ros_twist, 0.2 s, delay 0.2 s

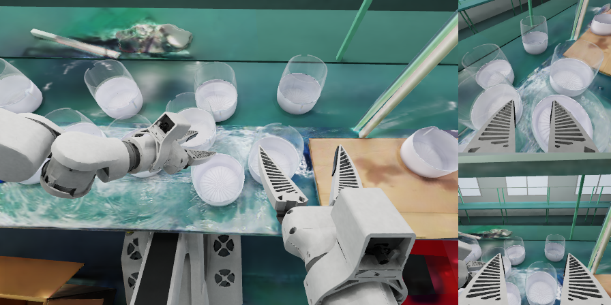R 122 -343 413, 94 -2 -35, -2 -100 -2, 119. L 268 -157 195, 49 -47 -73, -77 -63 -11, 71. Base. Camera -47 -223 747, 46 -1 -89, -3 -100 -1

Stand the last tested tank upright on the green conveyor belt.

right_twist: {linear: {x: 0.000, y: 0.000, z: 0.000}, angular: {x: 0.00, y: 0.00, z: 0.00}}
right_gripper: {position: 0.119}
left_twist: {linear: {x: 0.111, y: 0.041, z: 0.058}, angular: {x: -0.11, y: 0.12, z: 0.03}}
left_gripper: {position: 0.072}
cmd_vel: {linear: {x: 0.000, y: 0.000}, angular: {z: 0.00}}
